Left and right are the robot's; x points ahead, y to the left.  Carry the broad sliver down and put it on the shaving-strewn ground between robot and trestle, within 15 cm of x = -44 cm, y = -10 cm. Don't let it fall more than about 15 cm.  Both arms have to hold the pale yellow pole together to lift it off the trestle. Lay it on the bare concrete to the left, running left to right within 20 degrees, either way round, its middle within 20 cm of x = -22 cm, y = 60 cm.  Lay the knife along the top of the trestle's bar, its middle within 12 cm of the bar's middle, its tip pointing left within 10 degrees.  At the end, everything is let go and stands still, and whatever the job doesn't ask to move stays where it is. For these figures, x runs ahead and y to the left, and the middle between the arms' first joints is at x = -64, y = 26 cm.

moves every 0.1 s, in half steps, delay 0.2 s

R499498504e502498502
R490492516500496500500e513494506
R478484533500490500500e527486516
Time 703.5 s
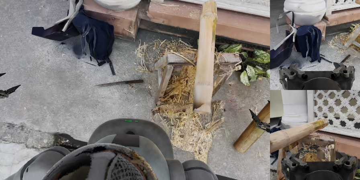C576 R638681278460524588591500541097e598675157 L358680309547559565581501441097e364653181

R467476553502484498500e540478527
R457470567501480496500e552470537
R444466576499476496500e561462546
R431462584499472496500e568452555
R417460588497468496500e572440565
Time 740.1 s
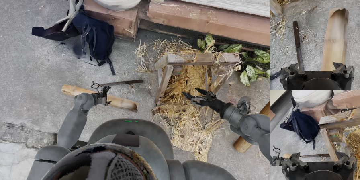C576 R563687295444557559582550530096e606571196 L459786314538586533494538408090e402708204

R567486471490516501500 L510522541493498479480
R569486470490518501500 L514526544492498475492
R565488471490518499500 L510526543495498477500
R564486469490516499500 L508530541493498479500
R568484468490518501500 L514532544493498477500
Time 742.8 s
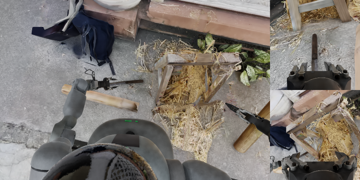C576 R604677275465570563582555485096e585556191 L469800339574562525511526404046e413711242

L544534510
L548542509498502500500
L551536507
L537530507e521486546
L529530502e514486540
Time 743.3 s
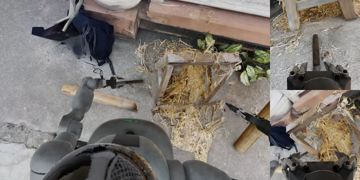C576 R604677275465570562582555485096e585556191 L481807343575561523508526404046e421710251

L526532500500504502500
L518520498500502500460
L505508495498500500460
L499504494498500500465
L499502496500502500475
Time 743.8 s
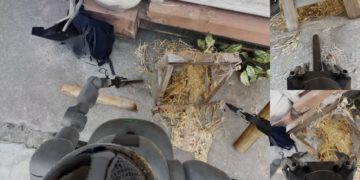C576 R604677275465570562582555485096e585556191 L488813345576561523507526404030e425707260

L499502496500502500475
L500502498498500500475
L499468492
L498436486
L503404492
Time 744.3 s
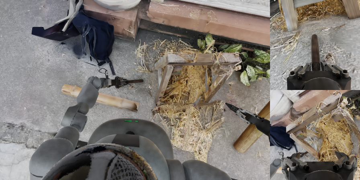C576 R604677275465570562582555485096e585556191 L487812343575563521508524403025e423708256

L512386500508502497490
L510384499508502497490
L507390493506502497490e453498454
L505398493e457494466
L507410491
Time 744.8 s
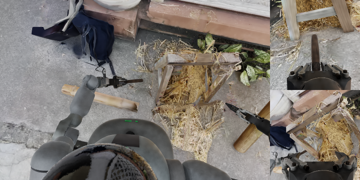C576 R604677275465570562582555485096e585556191 L486792339575563521508524403025e414711241

L508446497
L505476503
L502494502
L500494502
L501494504
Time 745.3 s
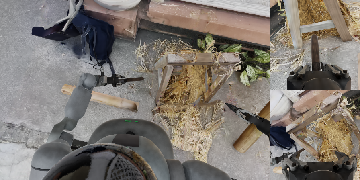C576 R604677275465570562582555485096e585556191 L487779338576562522507525404025e408710236

L501494504
L502496502
L502496502
L500496502
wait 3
L492460501496502501490
L484418500490502499490
L479386511490502499490
L481382509490504499490
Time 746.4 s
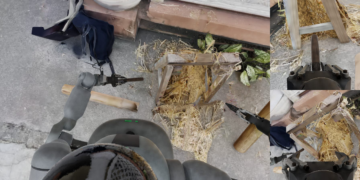C576 R604677275465570562582555485096e585556191 L486774337576562519506522403025e407710237

L481382507490504499490
L478384505490504497490
L478384505490504497490e442454546
L477386505488504500490e435444552
L474390504488506502490
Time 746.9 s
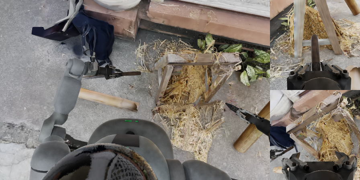C576 R604677275465570562582555485096e585556191 L480744338578562509503510401025e399704244

L480390501488506500490
L478390503488504500490e457442550
L478386505488502500490e441420553
L484390504488504502490
L494394503490504501490
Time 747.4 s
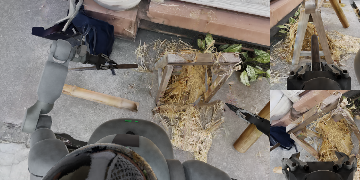C576 R604677275465570562582555485096e585556191 L475714338579562498499498400025e387690258

L515398506492504501490
L533402505494504501490e487428554
L551430505
L556460508504500499490
L561474502e514480528
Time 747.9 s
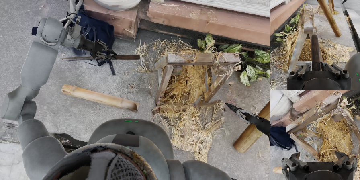C576 R604677275465570562582555485096e585556191 L480685339578561491495492400025e380671272

L565480501506500499490e510478527
L565490505508500503490
L568496499506502501490
L571500500508502499490
L571506504508500499490e521490523
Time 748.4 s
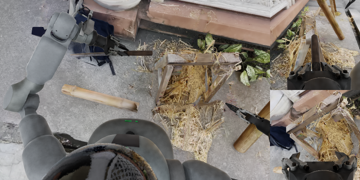C576 R604677275465570562582555485096e585556191 L495681340579561494495497400025e384668278

L569508500508500501490e515484524
L565510501510500503490
L573510500508500501490
L571510500508500499490
L569510502508500499490
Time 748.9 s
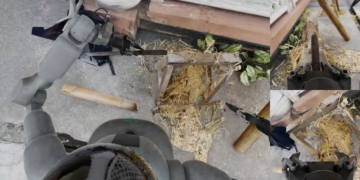C576 R604677275465570562582555485096e585556191 L514682341579561500495506400025e392667285

L569512502508500501490
L567510501508500501490e530486524
L565510505510498501490
L569512504510498501490
L569512502508500501490
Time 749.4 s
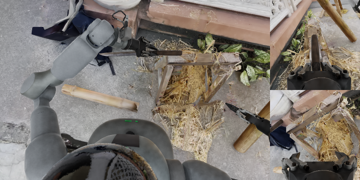C576 R604677275465570562582555485096e585556191 L532683342580560506495515401025e401667291

L567512505506500501490
L568512509508498501490
L566512507508498501490
L567510505
L569510504504500501490
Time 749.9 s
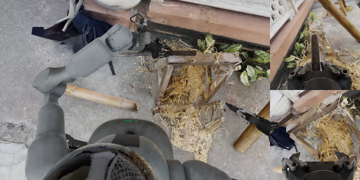C576 R604677275465570562582555485096e585556191 L549685342580559510495522403025e412667295

L565510505
L565510503502498500490
L569508504
L567508501502500502490
L565506503e553474517
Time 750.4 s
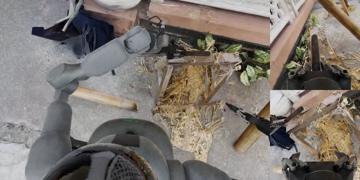C576 R604677275465570562582555485096e585556191 L566686342580559512496525403025e426666299

L567506505e555470515
L565508503
L537508503
L527516506
L532520510e521472509
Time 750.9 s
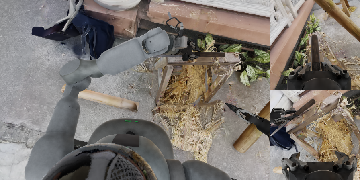C576 R604677275465570562582555485096e585556191 L584687340580559511494526404025e440661302

L536520501e522466511
L523518507
L513522506
L507522505
L501522506e495476509
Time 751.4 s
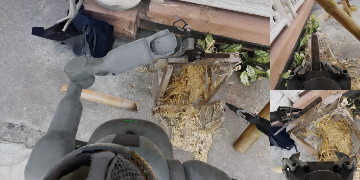C576 R604677275465570562582555485096e585556191 L590690341580559512495526404025e445657304

L501518504e493468511
L497516508
L499518506
L501516506
L501516504e499478506
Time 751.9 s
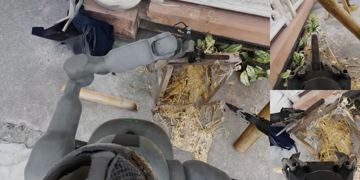C576 R604677275465570562582555485096e585556191 L591693341580559512495526404025e445654305

L501510504e499476506
L497506508
L497504506
L499504504
L499504504
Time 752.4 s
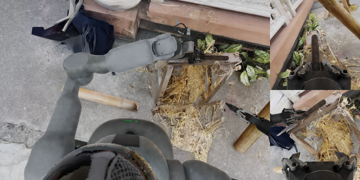C576 R604677275465570562582555485096e585556191 L592695341580559512495526404025e445651305

L499504504
L499504504
L499502504
L499502504
L498502502
L498502502
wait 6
L498502502500500500528
L498502502500500500528
L500500500498500500524
L503496494498502498508
L503496492
L503498494
L501498496
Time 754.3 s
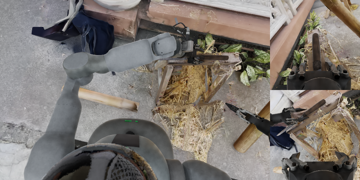C576 R604677275465570562582555485096e585556191 L591696342580559512496526403052e444651305

L502498498
L479464495
L457432494
L443406494
L439404484e435438509
L435406481e430430506
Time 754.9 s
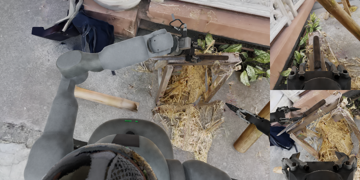C576 R604677275465570562582555485096e585556191 L584685341580559512496525403052e437646306

L431410483
L437422481
L443424482
L468456488e467458495
L489486495e488472498
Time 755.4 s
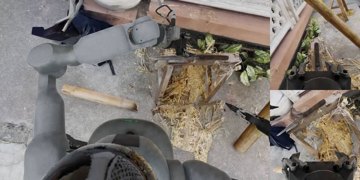C576 R604677275465570562582555485096e585556191 L568665337580559511495525403052e423635307

L498506498
hold
hold
hold
hold
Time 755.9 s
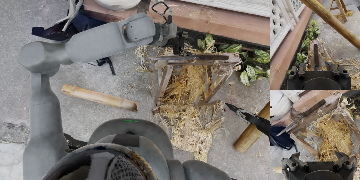C576 R604677275465570562582555485096e585556191 L566662336580559511495525403052e419631306

hold
hold
hold
hold
hold
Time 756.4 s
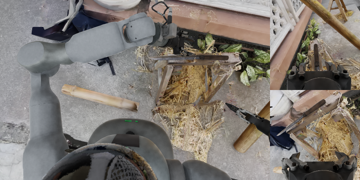C576 R604677275465570562582555485096e585556191 L566662336580559511495525403052e419630306

hold
hold
hold
hold
hold
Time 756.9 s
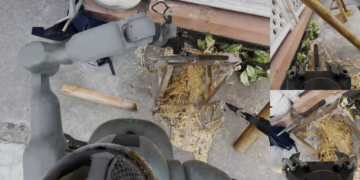C576 R604677275465570562582555485096e585556191 L566662336580559511495525403052e419630306

done
